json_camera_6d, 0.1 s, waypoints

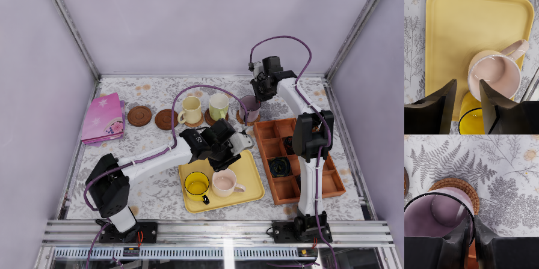R 242 -151 1123, -20 2 98, 91 -36 19, 6. L 77 100 918, 54 27 80, 32 81 -49, 31. Camera 976, -1 -52 -86
{"right": {"position": [0.242, -0.151, 1.123], "rotation": [-0.356, -0.933, -0.056, 0.914, -0.360, 0.189], "gripper": 0.006}, "left": {"position": [0.077, 0.100, 0.918], "rotation": [0.779, -0.524, -0.344, 0.324, 0.807, -0.494], "gripper": 0.031}}

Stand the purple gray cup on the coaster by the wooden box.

{"right": {"position": [0.242, -0.153, 1.117], "rotation": [-0.357, -0.931, -0.073, 0.911, -0.365, 0.192], "gripper": 0.000}, "left": {"position": [0.077, 0.100, 0.919], "rotation": [0.776, -0.528, -0.346, 0.328, 0.806, -0.493], "gripper": 0.032}}
